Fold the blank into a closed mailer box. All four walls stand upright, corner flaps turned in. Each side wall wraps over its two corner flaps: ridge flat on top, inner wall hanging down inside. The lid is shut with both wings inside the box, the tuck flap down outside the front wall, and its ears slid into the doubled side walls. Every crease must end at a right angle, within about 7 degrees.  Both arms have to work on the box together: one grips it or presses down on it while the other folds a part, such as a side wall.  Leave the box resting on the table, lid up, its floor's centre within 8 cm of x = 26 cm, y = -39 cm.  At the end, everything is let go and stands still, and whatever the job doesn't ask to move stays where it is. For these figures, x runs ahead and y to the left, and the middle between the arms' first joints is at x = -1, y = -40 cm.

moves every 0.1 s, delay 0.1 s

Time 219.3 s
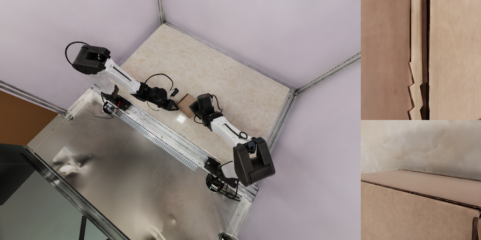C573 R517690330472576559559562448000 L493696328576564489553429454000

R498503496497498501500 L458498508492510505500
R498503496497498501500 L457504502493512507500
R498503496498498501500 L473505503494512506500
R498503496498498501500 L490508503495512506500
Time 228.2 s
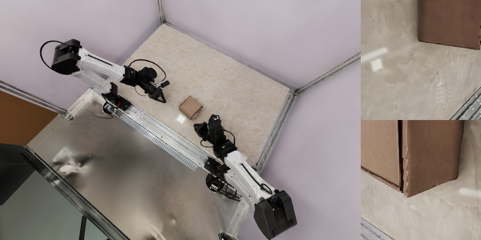C573 R517686298452565559549576456000 L474689335565566462551425457000

hold
hold
hold
R506504509502503498500 L515502506502499499500
R512507518503507497500 L529504511504498498500
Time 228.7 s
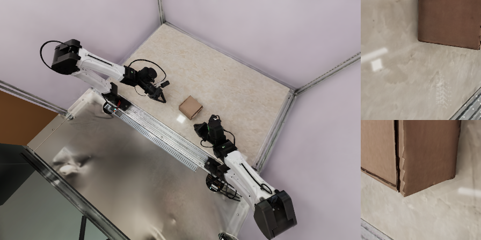C573 R518687298452565558549575456000 L474689335565566462551425457000

R513507519503507497500 L531504511504497498500
R517505526506509496500 L537505515506496497500
R518502530508510495500 L539505519508495496500
R516499527509508495500 L535505517507495497500
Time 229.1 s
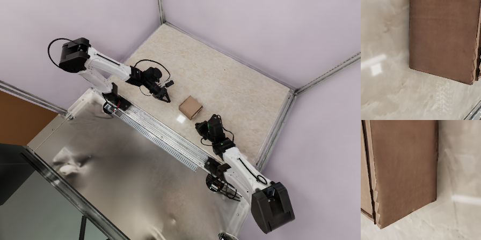C573 R521691302458568560549573451000 L482690337566565463550425457000

R517500530509509495500 L538506519508495497500
R519498533510510495500 L540507520509495496500
R516497530509509496500 L535506519508496497500
R507497531508506497500 L532508511507497498500
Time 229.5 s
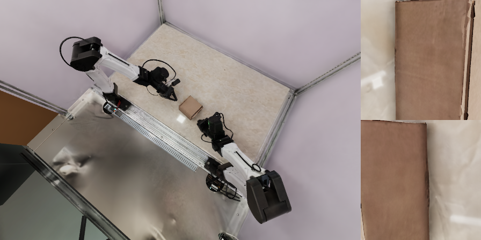C573 R526695308466569564548571449000 L493692340569565468550425456000

R497494532508503498500 L527509503506498499500
R496493528507502499500 L520508501505498499500
R496492521507502499500 L515507500504498500500
R497491514506502499500 L509505497504499500500
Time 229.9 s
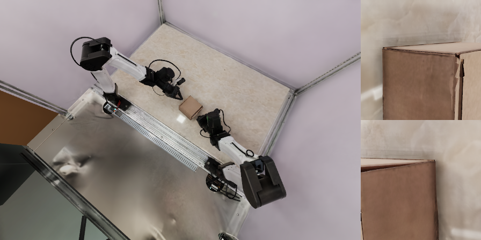C573 R526696314470569566548571448000 L500693342571565471550426455000

R496491512505501500500 L510504496503499500500
R494493512504501500500 L510505495
R494494511504501500500 L510506495
R493495510504501500500 L509506495
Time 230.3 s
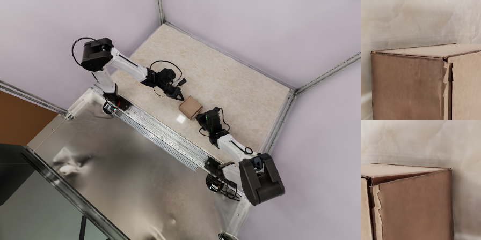C573 R525695317470567567548572450000 L502693340571564472549426454000

R495495509504502500500 L508505497
R498494508504502500500 L506505499
R497493511504502501500 L503505503
R496493513504502501500 L500505507
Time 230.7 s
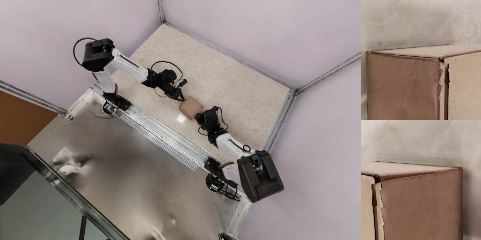C573 R524696318470568567549571450000 L503693340571565472549426454000

R494494515503502501500 L499506509
R493493516504502501500 L497506509
R492491515504501502500 L496505508
R491491514504501502500 L494505507
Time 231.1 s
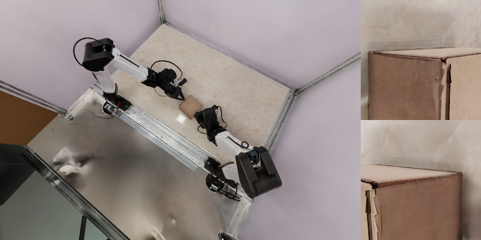C573 R524696320472569567550570449000 L503693342572565473550426455000

R490490514504501503500 L493505505
R490490514504501503500 L492506505502502501500
R492490512504501503500 L492506501501503501500
R494490510505501503500 L492505498501504501500
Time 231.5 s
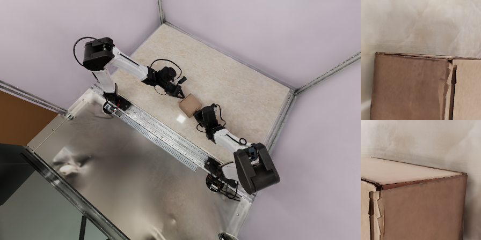C573 R522697322472569567550570449000 L503693345572565475551426455000

R494490508504501503500 L493504496501504501500
R495490508504501503500 L493504496501504501500
R495490508504501503500 L493504496501503501500
R495490508504501503500 L493504495501503501500
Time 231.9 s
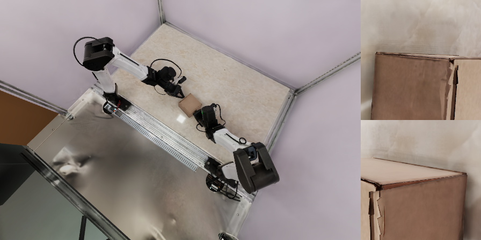C573 R522696323472569567550570449000 L503693345572565475551427455000

R495491507504501502500 L494503496501503501500
R495492506504500502500 L497501496
R496493506504500502500 L498500497
R497493505504500502500 L499500497
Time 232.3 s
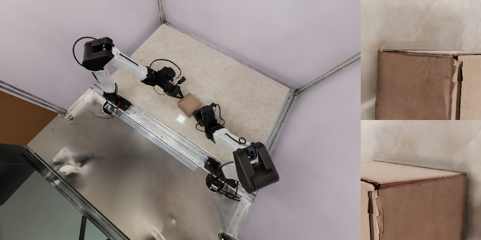C573 R521696323472568568549571449000 L501694345571566475550428453000

R497494505503500501500
R498495503
R498496502 L501500498
R498496502 L501500498
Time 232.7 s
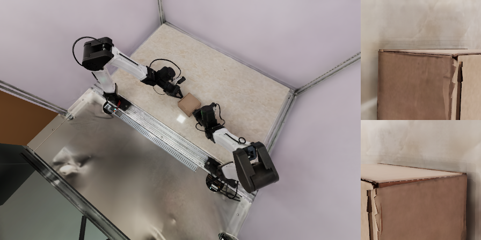C573 R521695324472567569548572450000 L501694345571566475551428453000

R498496502 L501499498
R498496502 L501500498
R498497502 L501499498
R498497502 L501499498
R498497502 L501499498
R498497502 L501499498
R500497500 L500500499
R501497499 L498499501
R502497498 L497500502
R503497497 L496499503
R510496490 L490498509
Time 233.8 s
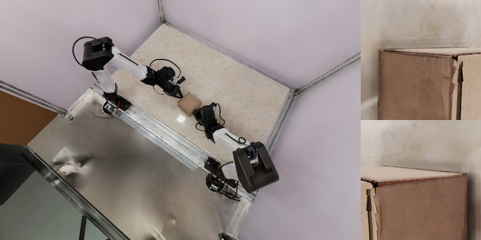C573 R521695324473566570548572450000 L501695345571566475551428453000

R517496483 L485495515
R521493474 L480488518
R526499464495500498500 L478482522
R530508457490500495500 L474481525502497501500
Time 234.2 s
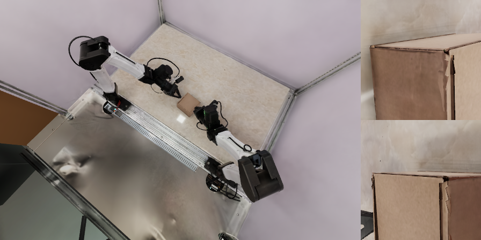C573 R521684325467556576544580460000 L497692346571564470547425453000

R531517453486500493500 L471485525502497503500
R527530458483500492500 L476496520502496505500
R521542463481500491500 L482506514502496507500
R517551468480500491500 L488514509502497507500
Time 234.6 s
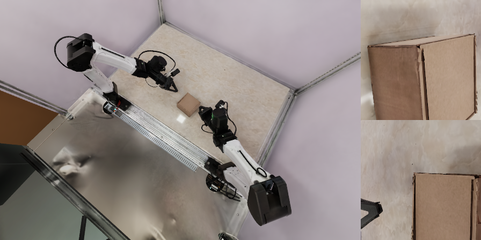C573 R525673321466549580542584466000 L492683351574560470544423453000

R516553471480501492500 L491516509502496507500
R515549473481501492500 L493514510503496506500
R515547474482501492500 L493513511503495506500
R514542477484501493500 L494512511503496505500
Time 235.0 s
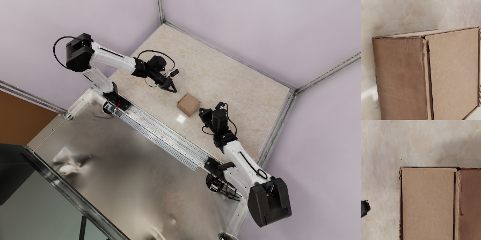C573 R526677318467554577544581462000 L491683350572562469545424453000

R511532482487501495500 L496510510502496504500
R507520488491501497500 L498506508502497502500
R503511492494500498500 L500504505
R501505496497500499500 L501503502
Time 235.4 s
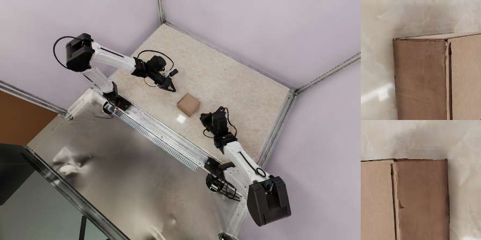C573 R529685314470563571547575453000 L489686352571565472549427453000

R500502498
hold
hold
R500498501
